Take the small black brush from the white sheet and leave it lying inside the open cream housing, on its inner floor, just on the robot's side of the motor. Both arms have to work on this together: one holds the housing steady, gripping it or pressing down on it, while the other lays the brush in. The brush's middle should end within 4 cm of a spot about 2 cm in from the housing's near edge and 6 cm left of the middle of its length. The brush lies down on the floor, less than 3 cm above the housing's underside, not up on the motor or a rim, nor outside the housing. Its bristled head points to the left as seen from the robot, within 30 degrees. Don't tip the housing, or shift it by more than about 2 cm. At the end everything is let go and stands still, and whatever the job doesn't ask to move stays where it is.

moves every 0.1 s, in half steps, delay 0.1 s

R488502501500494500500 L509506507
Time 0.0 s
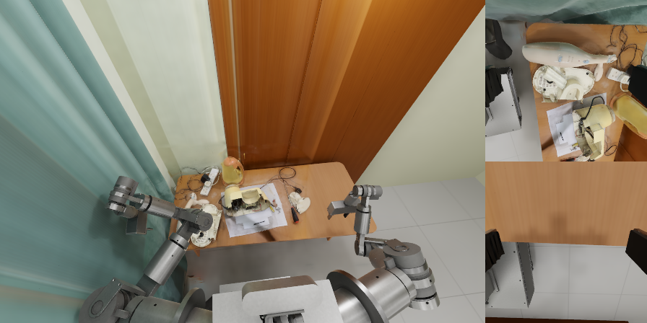C551 R635806380498600499599502512096e649789329 L380738351499596528492472596096e432723346

R476504501500490500500 L519510514498500496500
R455508503502482502500 L534520524497500494500
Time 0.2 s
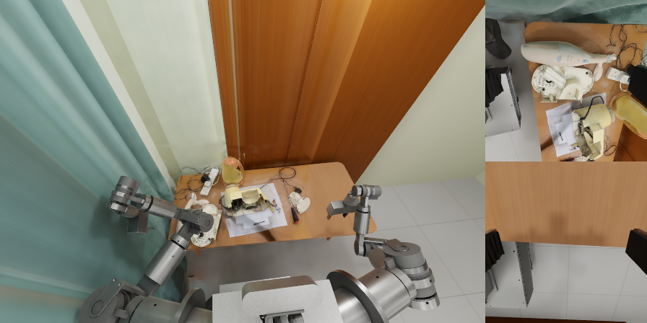C551 R633806380498600499599502515096e648789329 L382739352500596528492472596096e434724345

R439510504504474504500 L547526531497498492500e558508468
R417514503504464504494 L566536543495500489500e569512457
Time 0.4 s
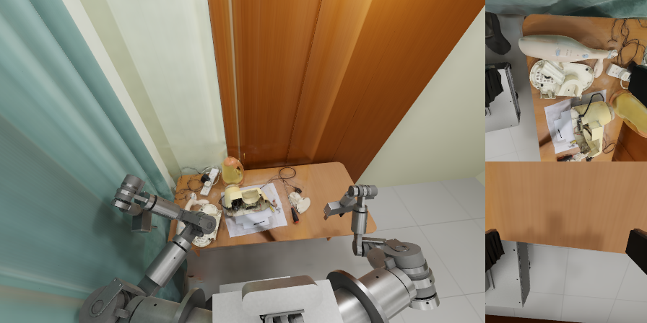C551 R627807381497600500597503522096e645789329 L386741355502596527490473596096e438725342

R401518504504456504494 L577544552495500487500
R391520505504452504494e465500506 L584550557495500485500
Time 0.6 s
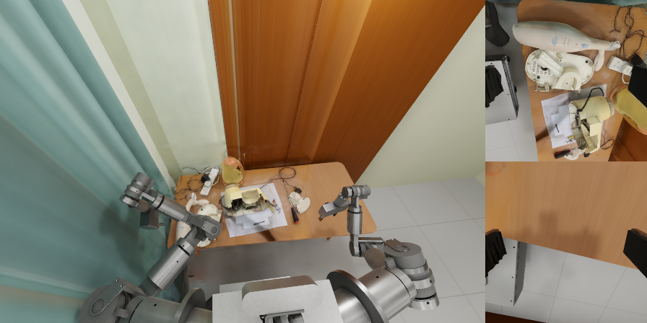C551 R618809381495600501593504537092e641790329 L393745360506597525488475596096e445727338

R387520504504452504495e463498508 L590550560494500485500
R387520504504452504495 L588552560492500485500
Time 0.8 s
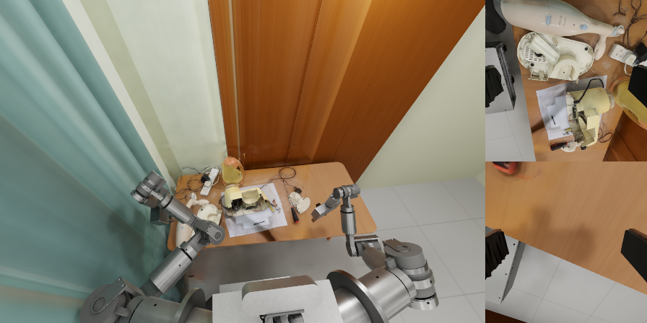C551 R603812382493600501582505557087e636790329 L405751369513596523486478597096e449733333

R383520504503450506500 L588554562494500485500
R383520504503450506494 L588554562494498485500
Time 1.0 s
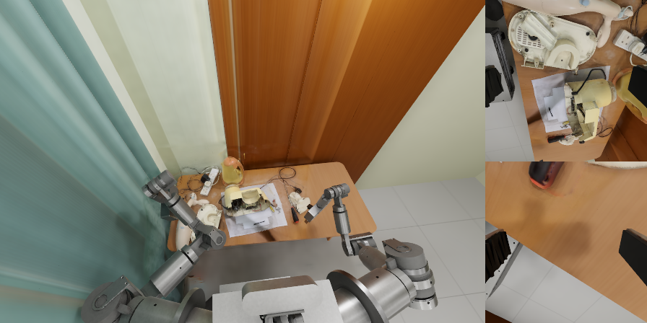C551 R593813382491600501573506568085e632789330 L413756374518596522485481597096e449738330

R385520504503450506495 L588554560494498485500
R385520506504450504495 L588552560494500485500
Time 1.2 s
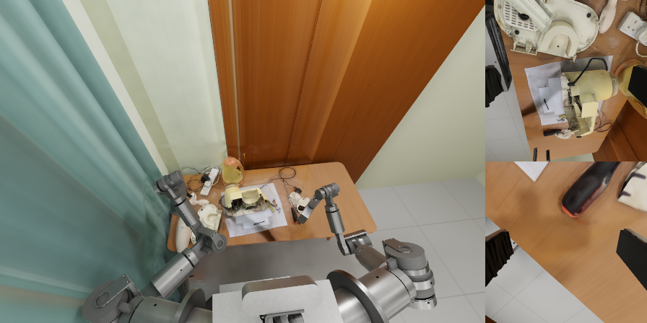C551 R581816383488599501559506581081e627788331 L422761381523595520483484597096e449743328

R385518506504450504500 L588552560494500485500
R385518504505450507495 L586552561494498485500
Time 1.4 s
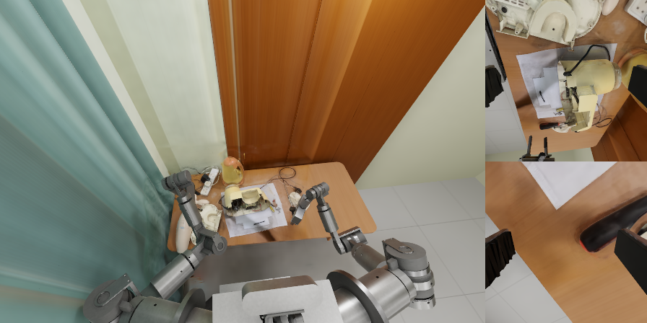C551 R568818384487599500542506591078e621787333 L432767388529594518482487597096e449745326

R385520504505452507500 L586552561494498485500
R385520504504452504494 L588552560494498485500
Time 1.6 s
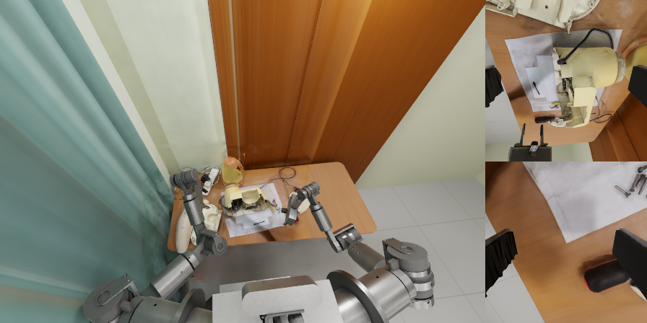C551 R556820384484599499524505597074e615785335 L442772395534593516480490598096e449747326

R385518504504450504495 L588552560494498485500e487506509
R391516505504454504495 L583548557494500485500e478504514
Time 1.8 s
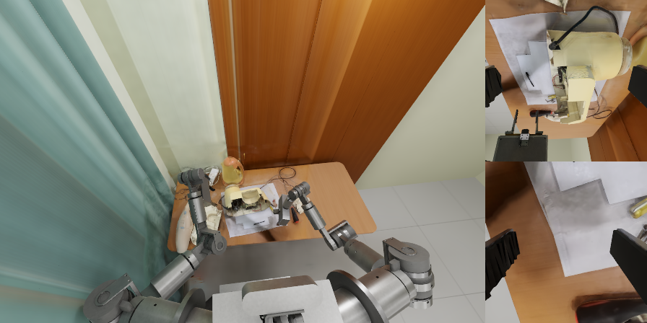C551 R543822385483598497505504600070e609782337 L452778402539591515479493598096e448747326

R399516503504456504500 L573546554495500487500
R417512503504464504500 L560534544495498491500
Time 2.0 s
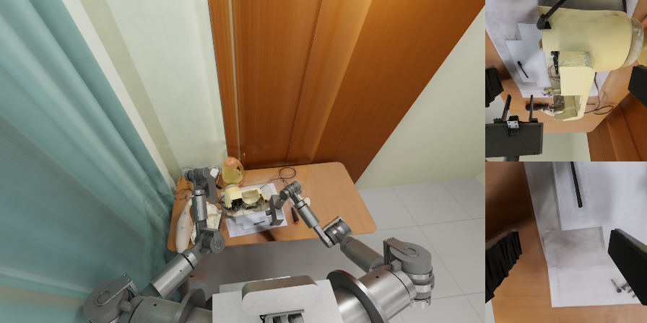C551 R532824385481598496488502599067e602778339 L461783408544589513479496598096e446747327

R433508503502472502500 L549528533495498491500
R456506501502480502500 L532518523499500494500e479504512
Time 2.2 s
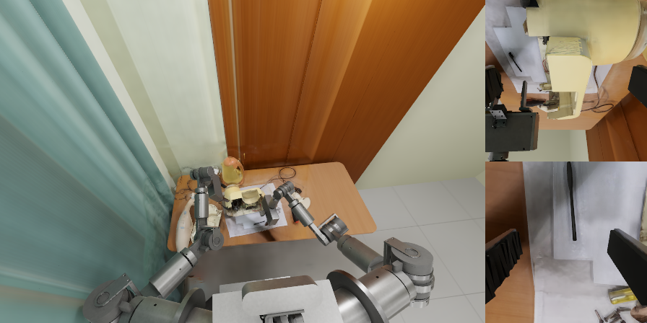C551 R524826386481598494476501597067e597774340 L467787413547588512478499598096e445746329

R472504501502488502500 L519512514e479508510
R488502501 L505508507
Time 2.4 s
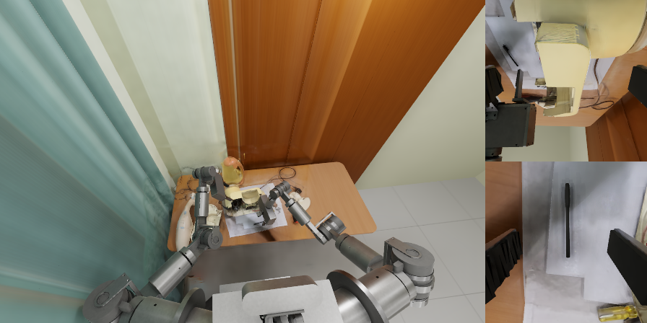C551 R519826386480598494469500595067e594772341 L470788415549587511478500598095e443746330

R496500500
hold
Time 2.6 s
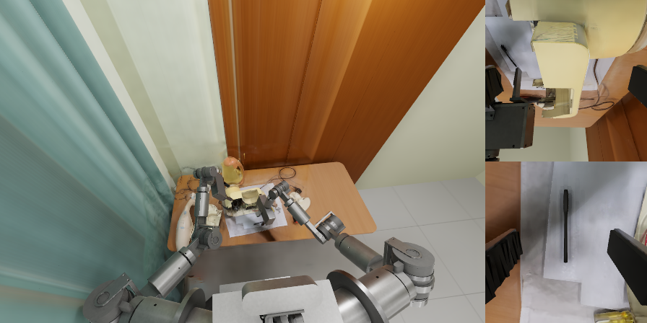C551 R518826386480598493468500595067e594771341 L471789415549587511478500598095e443746331

hold
hold
R498504500500500500492 L502506500
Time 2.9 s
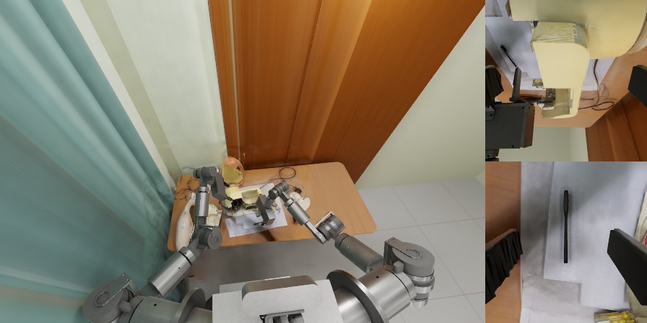C551 R518826386480598493468500595067e594771341 L471789415549587511478500598095e443746331

R496506498500500500492 L504510500498498498500
R490512497500500500486 L506516499498498498492
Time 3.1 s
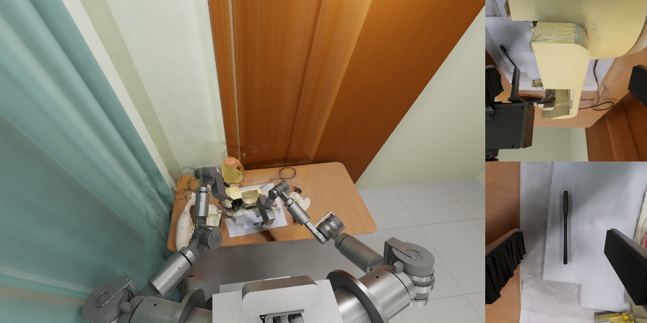C551 R518827386480598493468500595061e593771341 L471789415549587511478500597095e443747330

R484518496500500500488 L508522499500498500492
R483520494500500500480 L512526497500498500490e489524493
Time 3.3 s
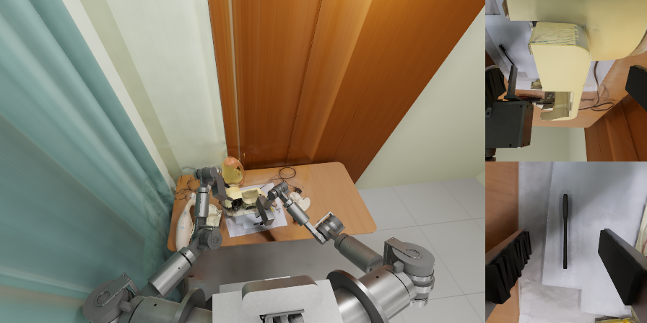C551 R517828385480598494468500595051e593771341 L472791415549586511477500597090e442748330

R481522492500502500483 L514528497500498500492e485526492
R483522492500502498483 L510530499500500502492
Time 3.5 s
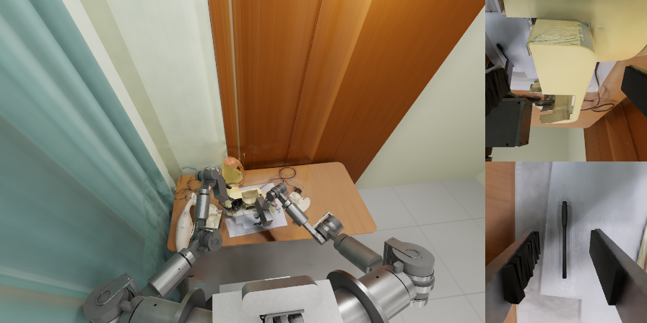C551 R514831385480598494469500595034e591771340 L474795415549586512476500597083e441750329

R485518494500500498488 L512528501500500502494
R488518497500500500493 L512526501500500500494
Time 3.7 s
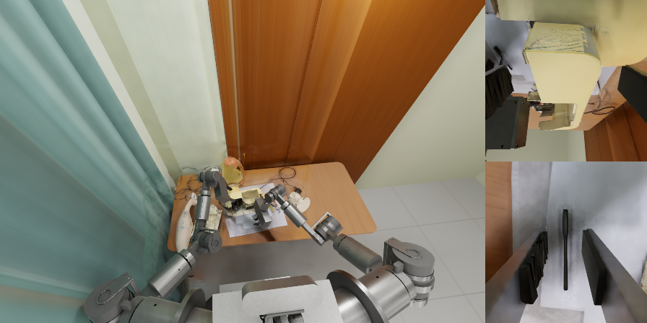C551 R513833384480598494469500595025e590771339 L475797415549586512476500597079e441751328

R492520497 L512524501500500500495
R494520497 L510518501e484512500
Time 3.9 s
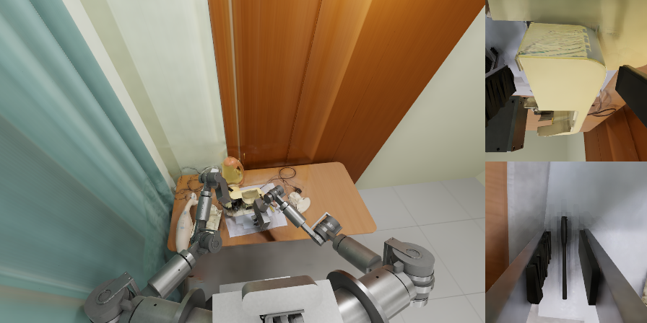C551 R512835384480598494469500595021e589771339 L476800416549586512476500597075e440752328

R496520498 L508514501e482512502
R498512498500500500480 L500510502500500500471
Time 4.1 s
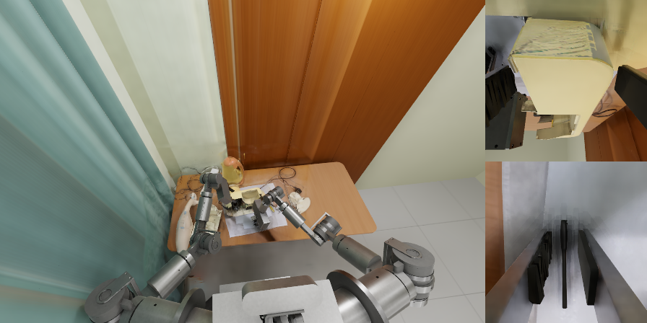C551 R511837384480598494469500595020e589771338 L477801416549586512476500597075e439753328

R500502500500500500480 L500502500500500500471
L500500500500500500489
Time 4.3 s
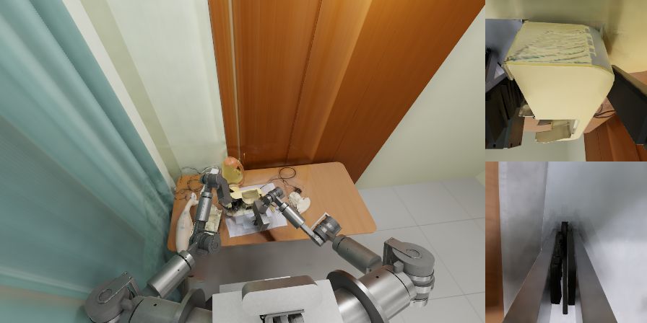C551 R511838383480598494469500595004e589771338 L477802416549586512476500597055e439754328

L500500500500500500492
L500500500500500500492
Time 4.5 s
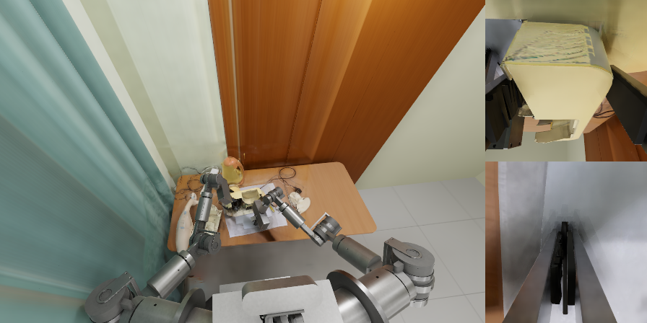C551 R511838384480598494469500595004e589771338 L477802416549586512476500597055e439754328

L500500500500500500491
hold
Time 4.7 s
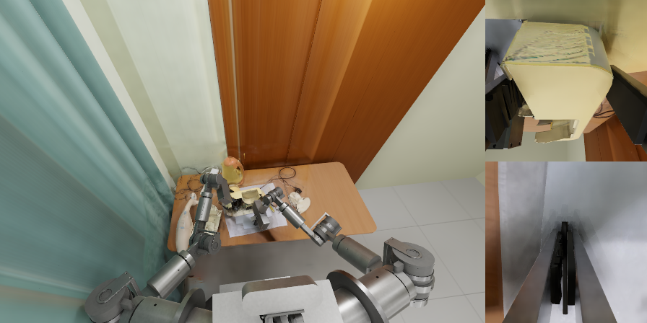C551 R511838384480598494469500595004e589771338 L477802416549586512476500597055e439754328

hold
hold
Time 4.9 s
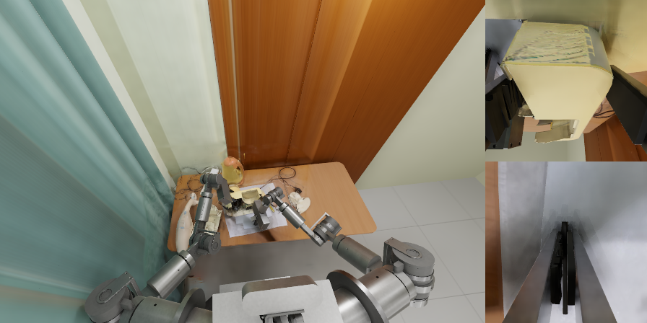C551 R511838384480598494469500595004e589771338 L477802416549586512476500597055e439754328

hold
R502490500
R504478500
R499466506
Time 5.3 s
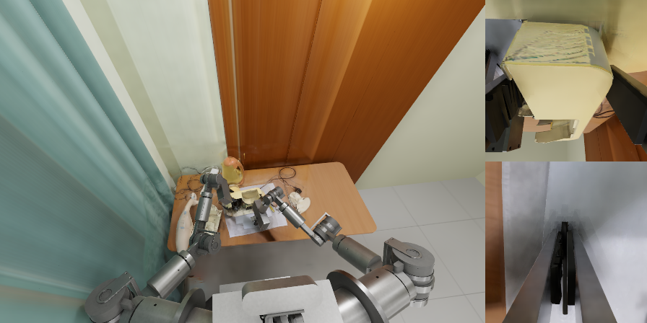C551 R511836383480598494469500595004e589771338 L477802416549586512476500597055e439754328

R493458509504500500497
R477470512521504506497
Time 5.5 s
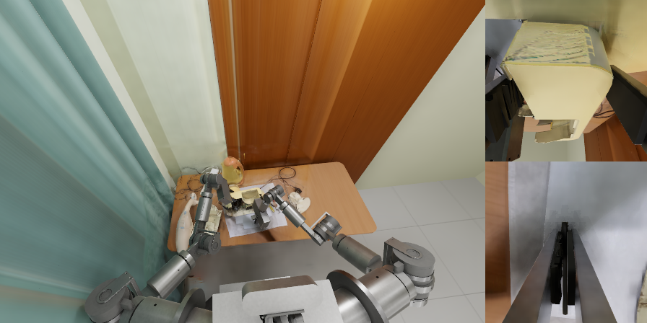C551 R511832384480598494469499595004e589770339 L477802416549586512476500597055e439754328

R464488514533506510497
R455500511537506510497
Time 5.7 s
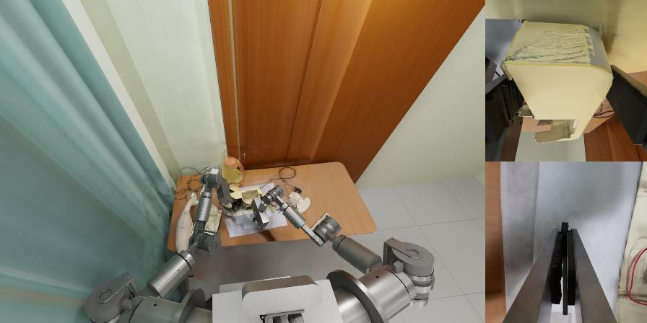C551 R507829387477597508472485595004e589773336 L477802416549586512476500597055e439754328

R444500514543508511497
R440500514543508511497
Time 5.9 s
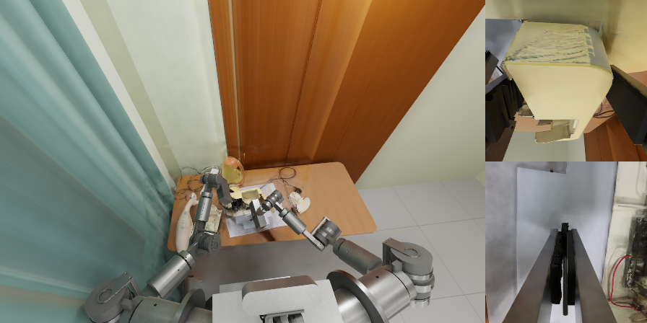C551 R503829388474594521475473593004e590776332 L477802416549586512476500597055e439754328

R440500514541506510497
R444500512539506508497
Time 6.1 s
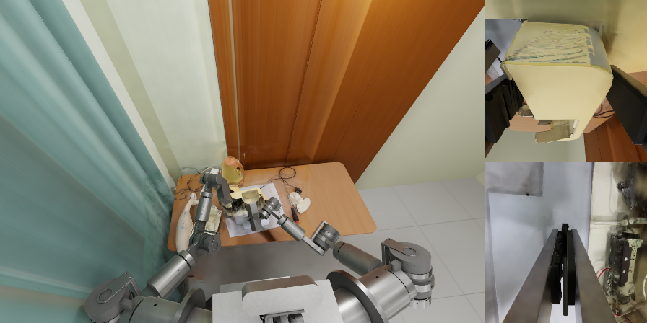C551 R496829391471588537479456588004e589779328 L477802416549586512476500597055e439754328

R451500509535506508497
R461500506527504507497
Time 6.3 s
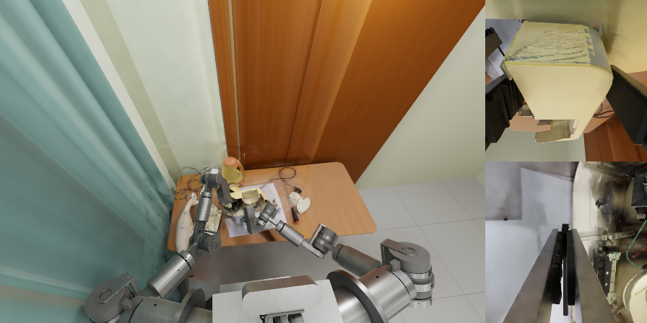C551 R490829392469581550483443581004e588780324 L477802416549586512476500597055e439754328

R467500505521504506497
R477500504516502504497
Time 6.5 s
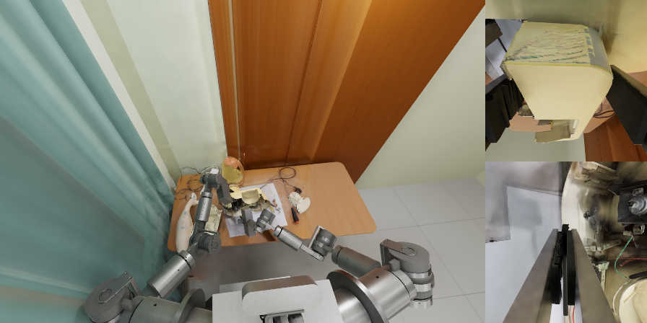C551 R486829393468575559486435575004e586781321 L477802416549586512476500597055e439754328

R486500503510500501497
R494500501
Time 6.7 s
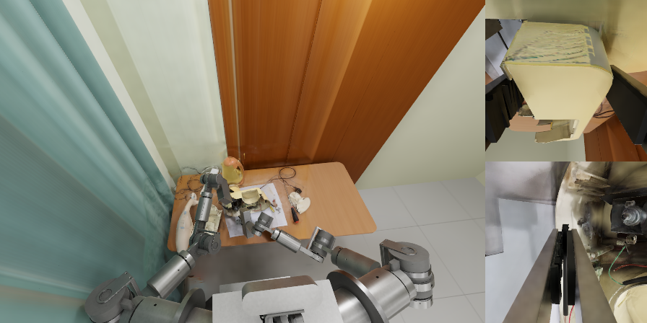C551 R484829394468571563487431571004e585781320 L477802416549586512476500597055e439754328

hold
hold
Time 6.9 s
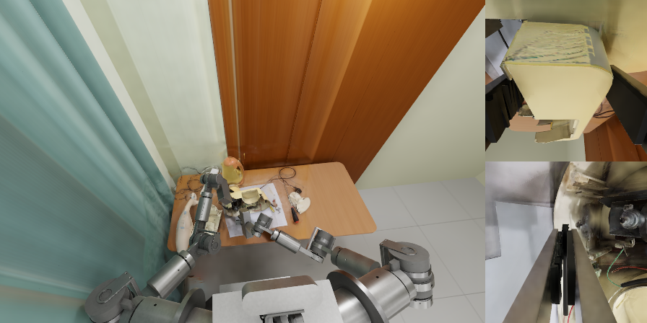C551 R484829394468570563487430571004e585780320 L477802416549586512476500597055e439754328

hold
R495506508
R490510517
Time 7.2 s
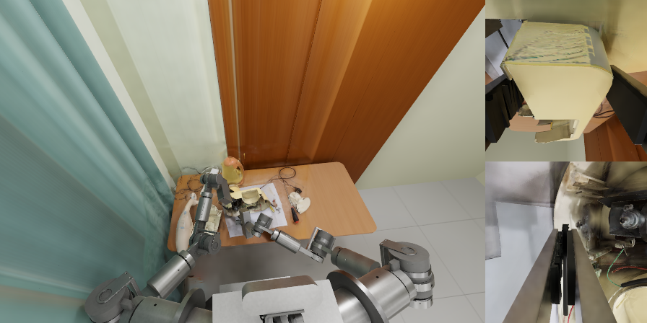C551 R484829394468570563487430571004e585780320 L477802416549586512476500597055e439754328

R483512528
R478516534
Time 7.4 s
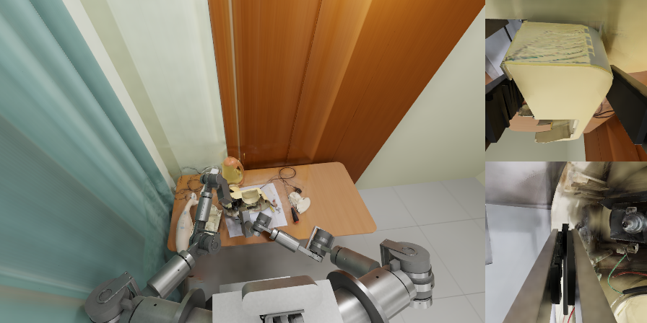C551 R482830397468570563487430571004e583779321 L477802416549586512476500597055e439754328

R483512528
R490510521
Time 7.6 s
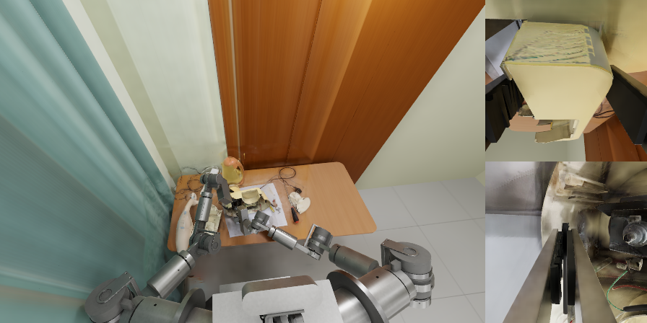C551 R480832400468570563487430571004e581776323 L477802416549586512476500597055e439754328

R494508515
R497506514
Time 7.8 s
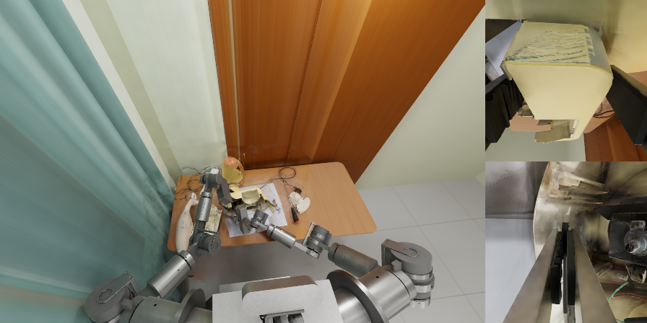C551 R479833403468570563487430571004e579774324 L477802416549586512476500597055e439754328

R497504508
hold
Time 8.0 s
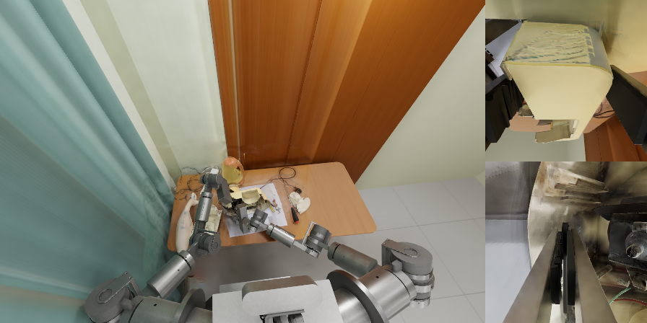C551 R479834403468570563487430571004e579773324 L477802416549586512476500597055e439754328

hold
hold
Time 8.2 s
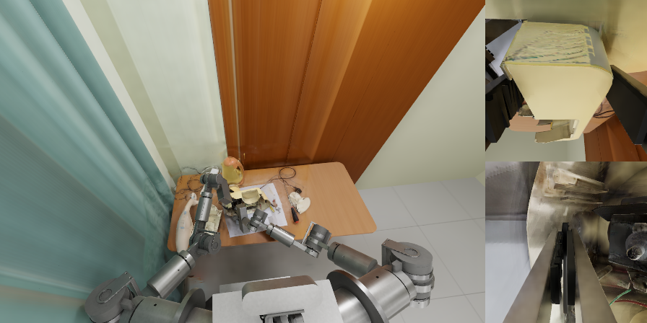C551 R479834404468570563487430571004e578773324 L477802416549586512476500597055e439754328

R500500500500500502514
R500500500500500502509
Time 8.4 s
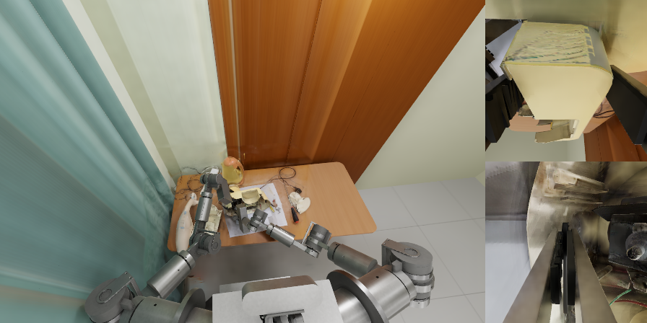C551 R479834403468570563487430571007e578773324 L477802416549586512476500597055e439754328

hold
hold
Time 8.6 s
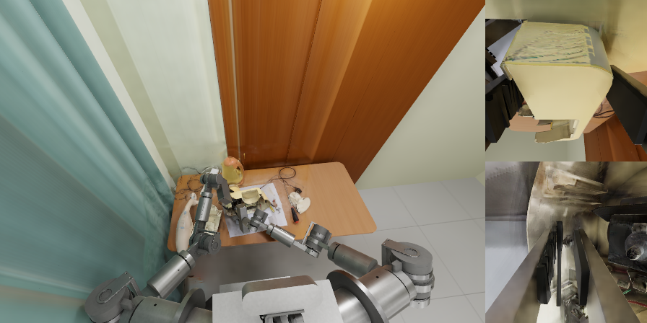C551 R479834403467570563487430571013e579773324 L477802416549586512476500597055e439754328

hold
hold
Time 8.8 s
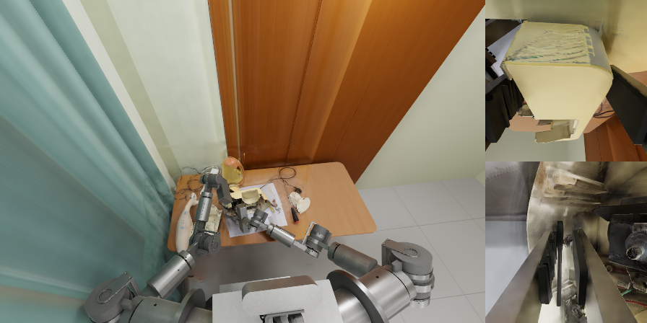C551 R479834403467570563487430571013e579774324 L477802416549586512476500597055e439754328

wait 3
R503492494
R505486488
R510482483
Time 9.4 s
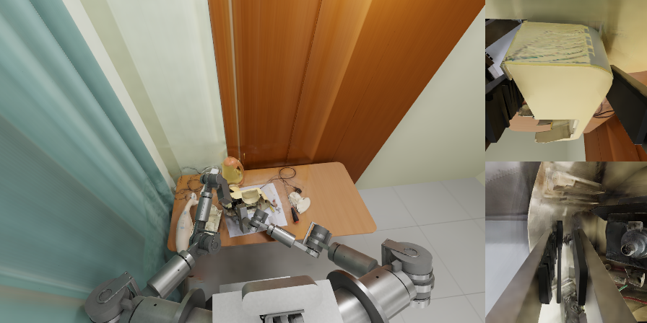C551 R479833403467570563488430571013e580774324 L477802416549586512476500597055e439754328

R514480479
R521474470500500498509 L500500500500500500514e483508504
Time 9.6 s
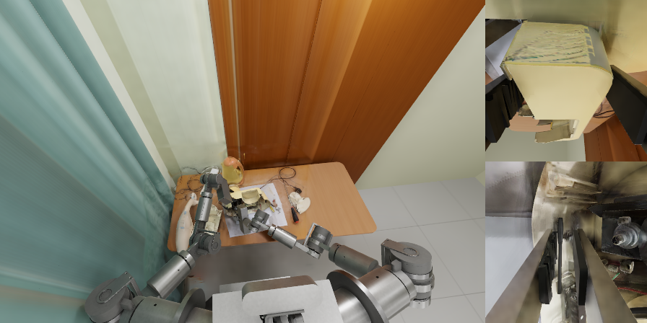C551 R481830401467570563488430571013e581776323 L477802416549586512476500597055e438754328

R526466461500500498509 L500500500500500500514e479510504
R526466461500500500509 L490494499500500502519
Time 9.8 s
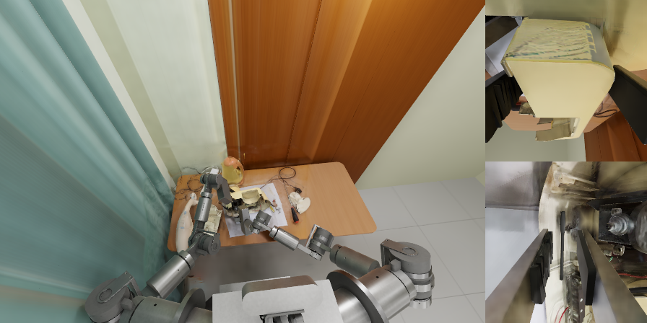C551 R484826396468570563487431571021e584779321 L477802416549586512476500597068e437755328

R526470465500500500506 L490484497500500500513
R519478476e522514500 L486470497500500500508
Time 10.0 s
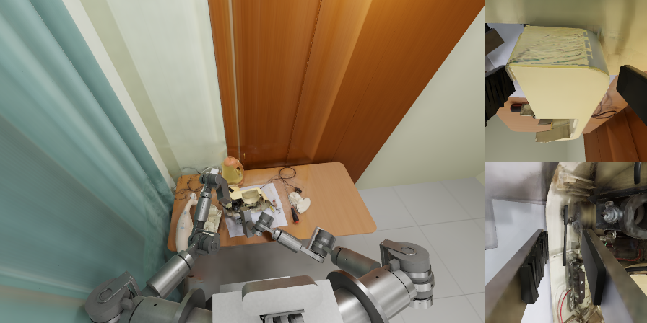C551 R486823393468570563487431571026e586781320 L476801416548587512476500597079e437755329

R512486483e515508506 L481458494
R505492492 L478454496500500498505e477502510
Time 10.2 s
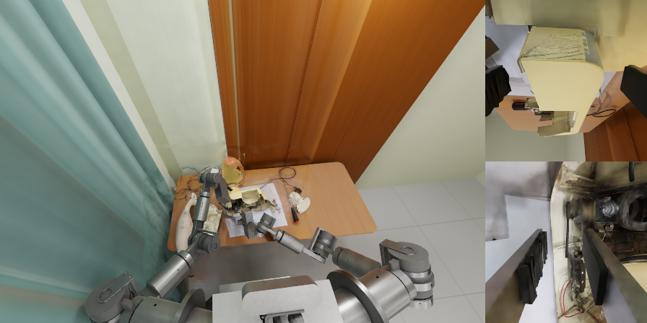C551 R488821390468571563487431571027e588782320 L474797415548587512476500597084e436754329

L478458496e473504511
L482472496
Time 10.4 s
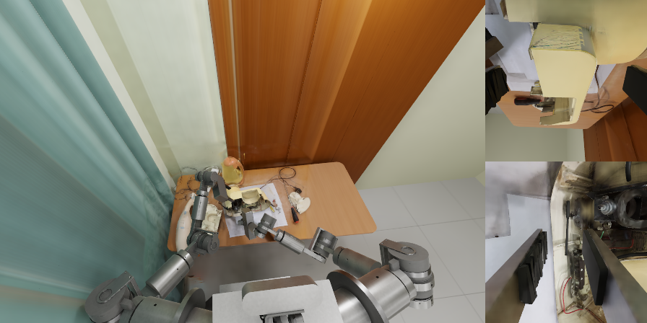C551 R488821390468570563487431571027e589783320 L472792414549586512476501597088e435754330

L492480497
L498490498
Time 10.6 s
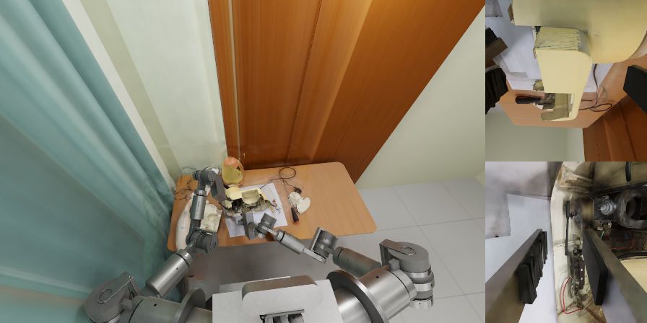C551 R488821390468570563487431571027e589783320 L470789414549586512475501597088e434754331

L502496498
L504500498
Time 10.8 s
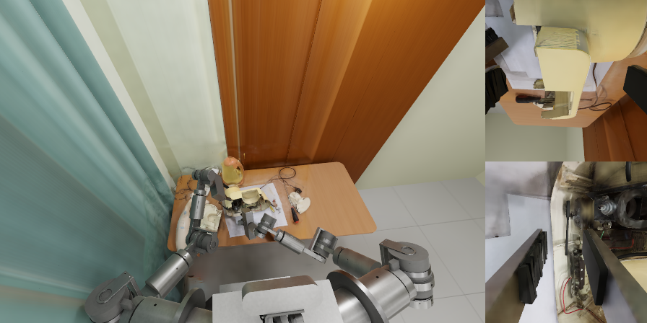C551 R488821390468570563487431571027e589783320 L469789414549586512475501597088e434754331

hold
hold
hold
